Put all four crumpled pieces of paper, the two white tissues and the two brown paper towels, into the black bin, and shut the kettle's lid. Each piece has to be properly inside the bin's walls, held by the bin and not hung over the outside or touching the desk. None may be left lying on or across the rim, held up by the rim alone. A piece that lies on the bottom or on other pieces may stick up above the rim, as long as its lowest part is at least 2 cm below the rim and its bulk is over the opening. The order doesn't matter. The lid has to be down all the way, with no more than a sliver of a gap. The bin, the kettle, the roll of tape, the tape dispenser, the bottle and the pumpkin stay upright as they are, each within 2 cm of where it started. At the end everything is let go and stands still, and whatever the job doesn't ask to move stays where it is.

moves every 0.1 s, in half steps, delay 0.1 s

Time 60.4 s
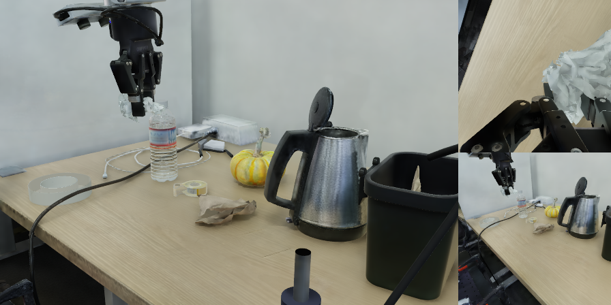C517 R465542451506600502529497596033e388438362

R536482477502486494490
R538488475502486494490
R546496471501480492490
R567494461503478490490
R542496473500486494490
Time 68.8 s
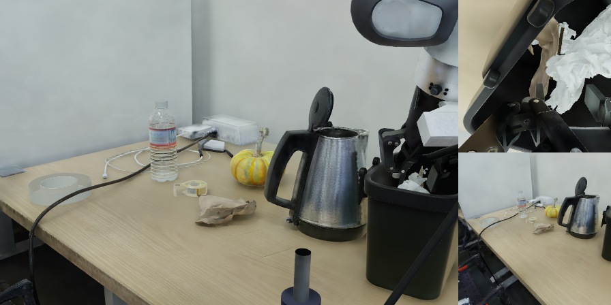C517 R569564415499593537400500498048e456460393

R498406500
R488382503498510502500
R478400502494522506500
R455462513492528505506
R436494519492528505506
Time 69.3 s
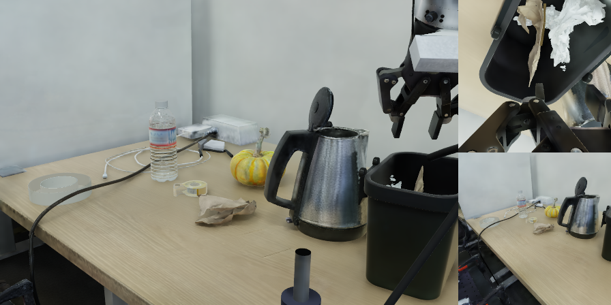C517 R566542416501593536400498509049e448453390

R435510515494522504505
R439502516494522502500
R439496516494526504500
R437502517494524504500
R438502520494522504507
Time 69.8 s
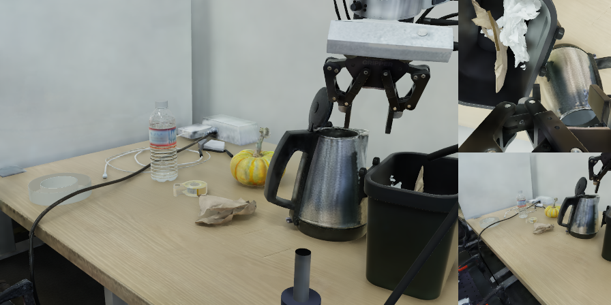C517 R549542421504595530405495531054e433444385

R441502518494526504507
R440500520494524504506
R440500524494522502500
R440502522494524504500
R444502524494524504500
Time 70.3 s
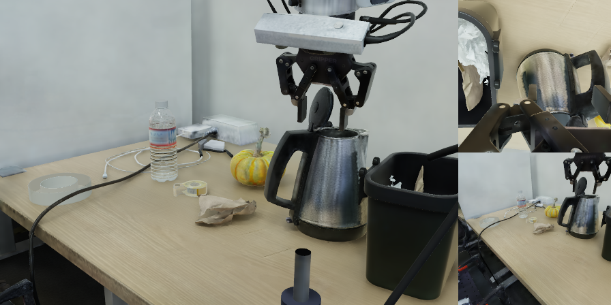C517 R534543426506597524414493551062e422439377

R444500526494524504507
R444498528494526504507
R444500530494522504505
R446500532494522504500
R449502534494526504500
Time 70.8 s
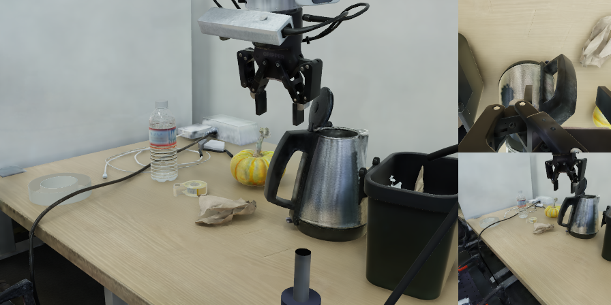C517 R519543434507598517428493569069e414437371

R451500537494524504500
R451504539496524504508
R453508539494526504508
R453510539494522504506
R457522539494522504500
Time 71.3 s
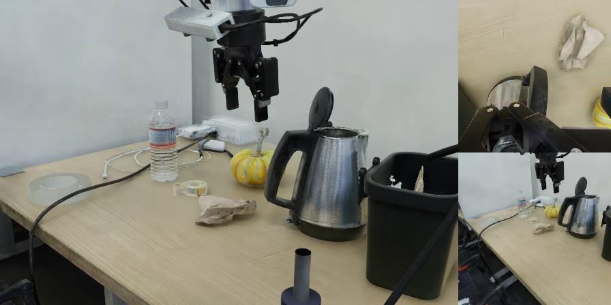C517 R506544444506599511445494584077e411437371

R464536531496526506500
R468542530494524504500
R476550528494522504507
R485554519494524504507
R489558515496522504506
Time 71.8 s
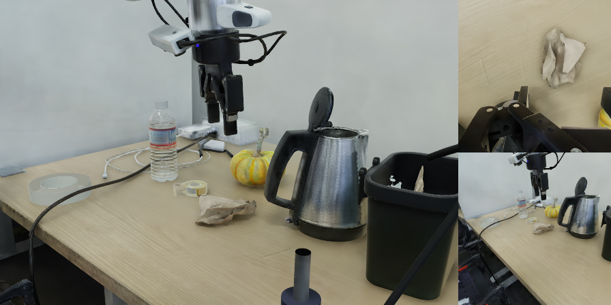C517 R497553452504600505465497594081e413437376

R493536512498512502500
R496524506498510502500
R500524502498512502500
R500532502498510502500
R502530504500508502500
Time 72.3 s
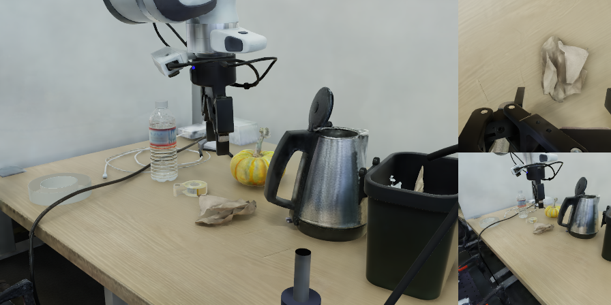C517 R495563453502600501477499597084e416438382

R500518504500508502500
R500514502500506500500
R502516504498506500500
R502518502498506500500
R502516502498506502500
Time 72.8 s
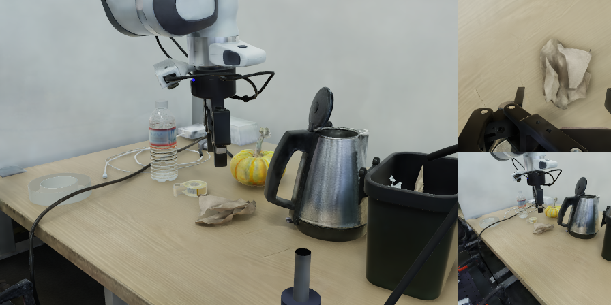C517 R495567454501600500483500599084e418439385

R502510502
R502506502
R502502502
R502502502
R502502502
R502502502
hold
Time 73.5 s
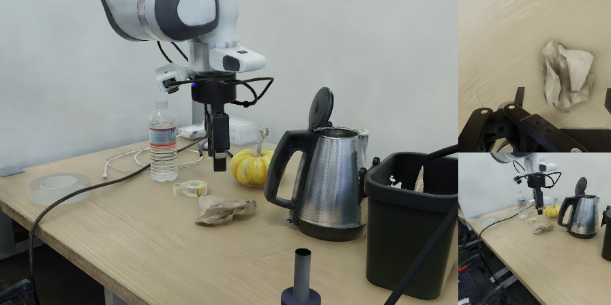C517 R495569454500600500485500599084e420440387

hold
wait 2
R501528510500496500500
R502556522500494500500
R502558522
R503552516500496500500
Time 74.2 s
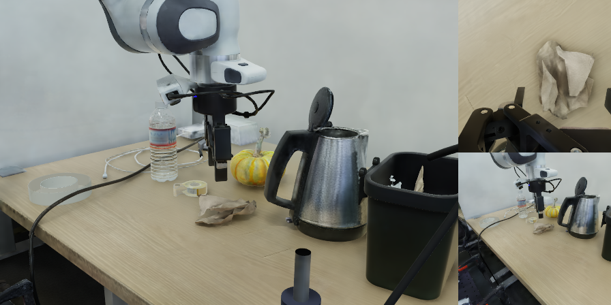C517 R495577456500600499483501598084e422442392

R499542508
R499548508500496500500
R502534506
R502520502
R500516500
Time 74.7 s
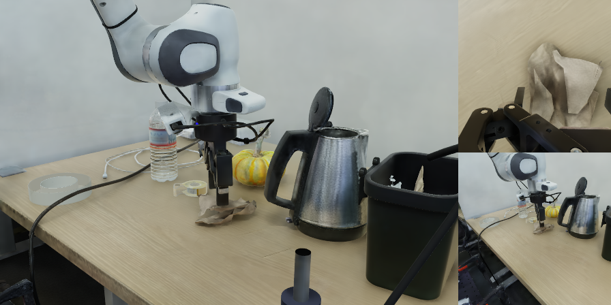C517 R495587458501600499480501598084e428446400

R498526500
R498526502
R500516500
R500510500
R500512500
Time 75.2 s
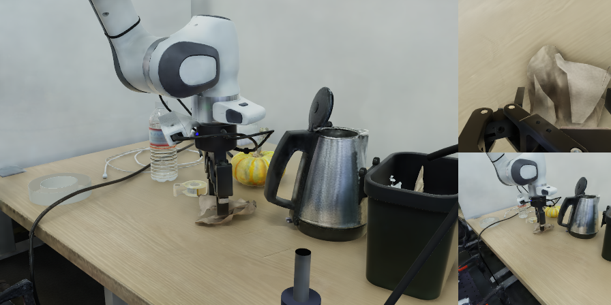C517 R495592458500600499480501598084e429448402

R500516500
R500514500
R500506502
hold
hold
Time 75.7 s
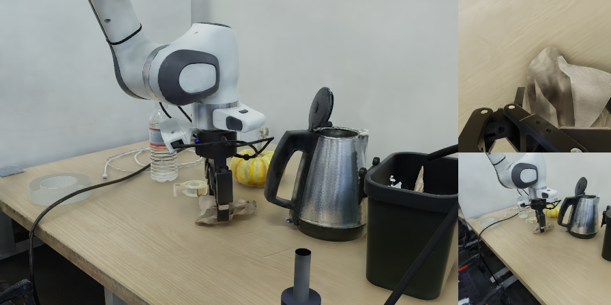C517 R495595458500600499480501598084e431449404

hold
hold
R498500500500502500460
R500500500500500500460
R500500500500500500460
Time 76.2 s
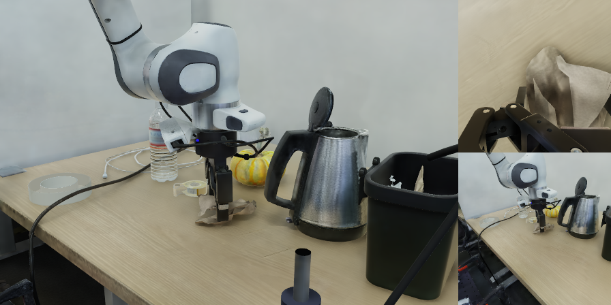C517 R495595458500600499480501598077e431449404

R500500498500500500460
R498500498500500500460
R498502500500500500460
R498502500500500500460
R500502498500500500464
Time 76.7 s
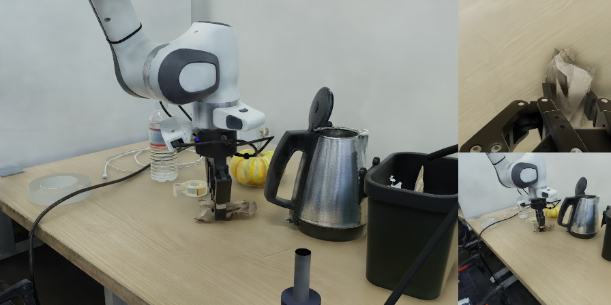C517 R495595459500600500480500598035e431449404

R500502498500500500465
R500502498500500500465
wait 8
R498452498
R496404496500498500490
R493366487500492500490
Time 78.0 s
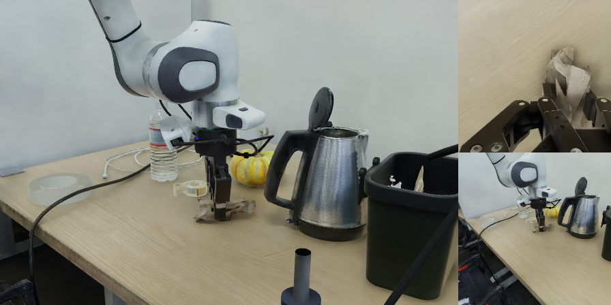C517 R495591458500600500480500598034e429447401

R487368479500488500490
R492388469500486500490
R496390466500486498490
R504388450500486498490
R506392440500488500490
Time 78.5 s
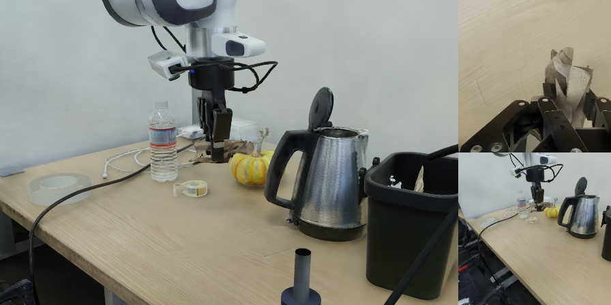C517 R494560451500600500468500595034e416438381

R517430435500490500490
R525460436500490500490
R527482438498490498490
R515484461
R521484463500496500490
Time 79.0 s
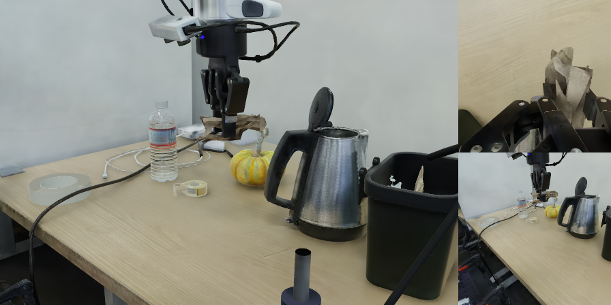C517 R499548436500600500460501592034e409437370

R531492454500492500490
R549496435500492500490
R531492460
R532492472500494498490
R546494467500492498490
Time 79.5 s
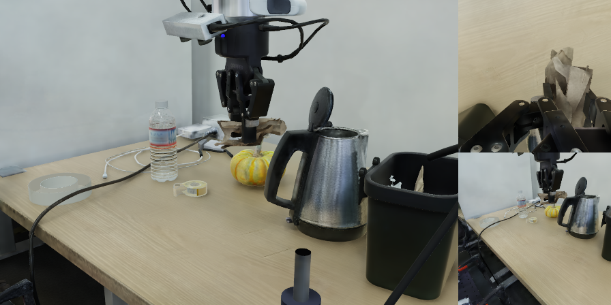C517 R506547424500600500455500589034e410437368

R566494451500492500490
R544494469
R541492485500494500490
R551490484502492498490
R572492471502492500490
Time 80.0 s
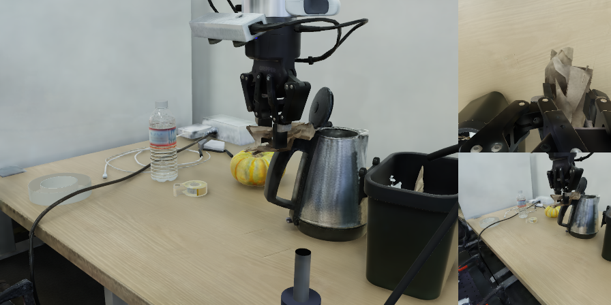C517 R518547416501600499449501586034e415437371

R549494482
R547494493500494500490
R557490494500492498490
R577490486500492500490
R555494492
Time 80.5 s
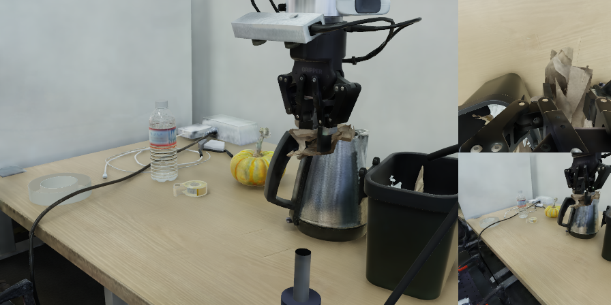C517 R533547411501600500443501582034e423439378

R550492502502494500490
R558488500502492500490
R577490496500492500490
R554494500
R549492510500496500490
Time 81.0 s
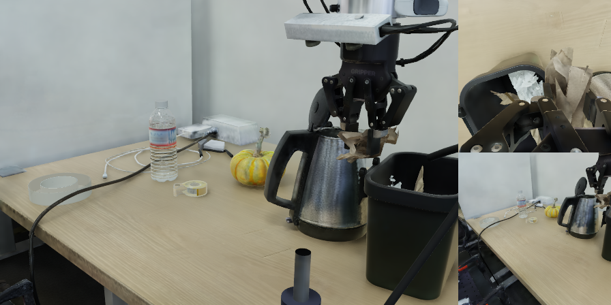C517 R548548410500600499438501579034e435445387

R558486508502492500490
R574488505502492500490
R554494508
R539490511500496500490
R535484511500494500490
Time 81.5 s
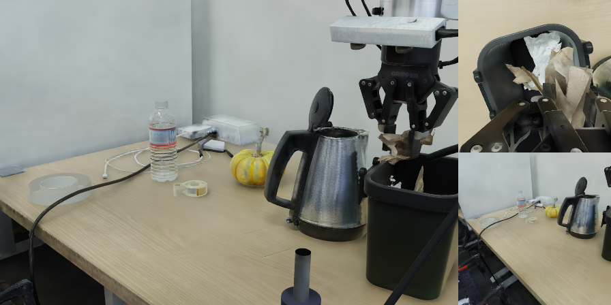C517 R561548411500600500434500575034e446452393

R539488509
R532492506500498500490
R524490508502496498490
R518486505
R516488505
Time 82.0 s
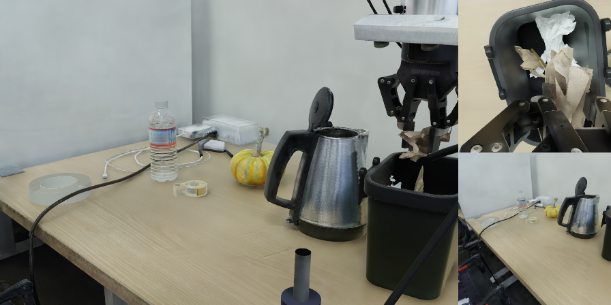C517 R569548412500600500431500573034e451457394

R516490505
R516490507500498500490
R516490505
R512488505
R506488504
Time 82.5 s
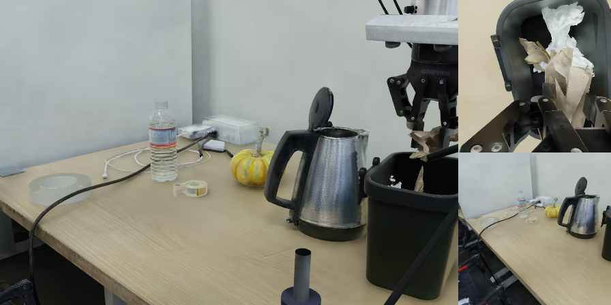C517 R572548413500600500431500572034e454459395

R502488502
R502490502
R500490502
R500492502
R500496502
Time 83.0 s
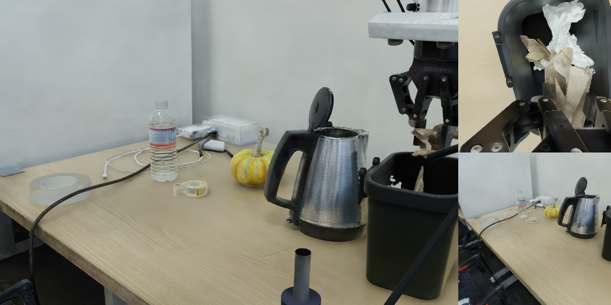C517 R573547413500600500431500572034e455460395

R500498500
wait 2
R500524500
R500546500
R502558500
R504534500
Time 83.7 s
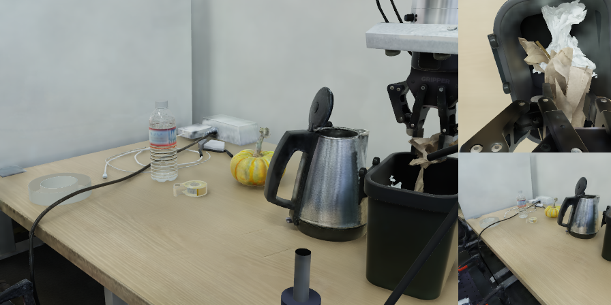C517 R572552413500600500431500572034e455460395

R504520500
R502518500
R502528500
R504526500
R502518500
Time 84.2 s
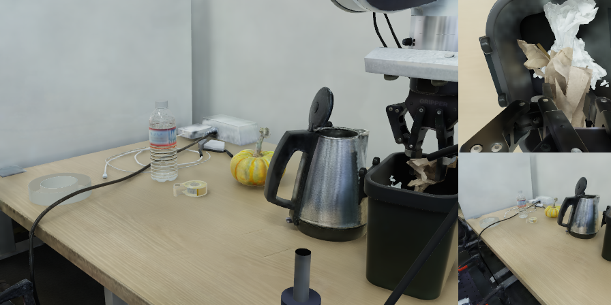C517 R573559413500600500431500572034e457462396

R502514500
R502516500
R504518502
R502516500
R502508500
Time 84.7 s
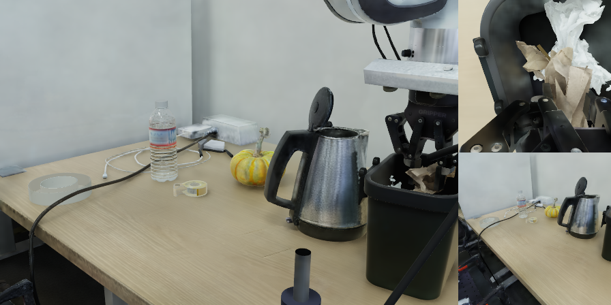C517 R573563413500600500431500572034e457463397

hold
hold
hold
R502498502500498500515
R502498500500498500515
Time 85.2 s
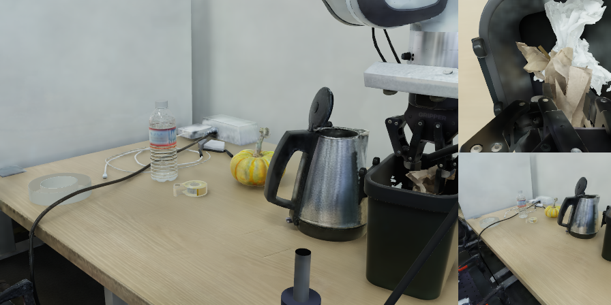C517 R573563413500600500431500572034e458463397

R500498500500500500515
R500500498500500500510
hold
hold
hold
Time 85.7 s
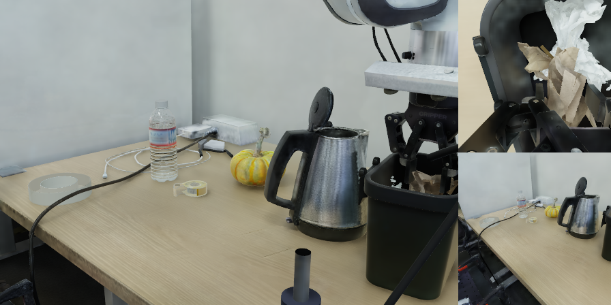C517 R573563413500600500430500572049e458463397

hold
hold
hold
hold
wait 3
R500452500
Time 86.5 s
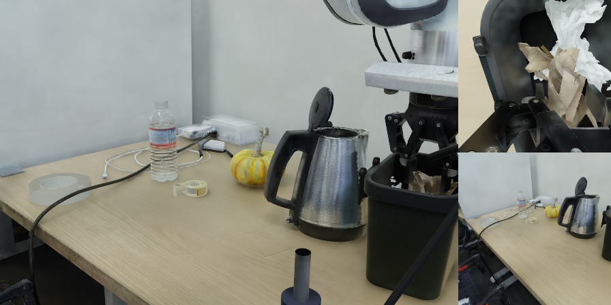C517 R573563413501600500430500572049e457463396

R498404500
R494370502500500502493
R494378502500500502493
R476410520498502502484
R455420541498502502489
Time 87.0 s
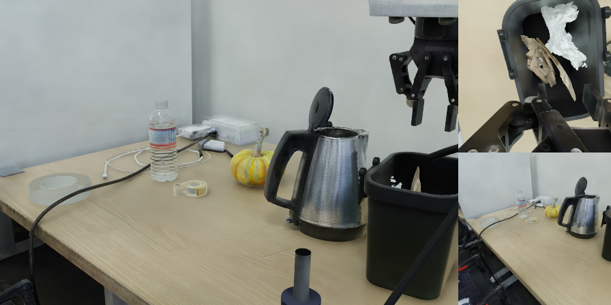C517 R572538414501600500430500571043e453457393

R440444552498500500483
R443466546500500500491
R447488538500502500492
R468492528
R464488531500500500492
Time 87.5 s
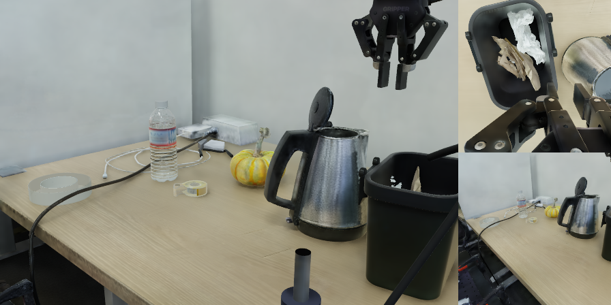C517 R559527425501600500430500572025e443450392

R455492535500500500492
R443490546500500500494
R459490535
R464496527500502500491
R460502533500502500491
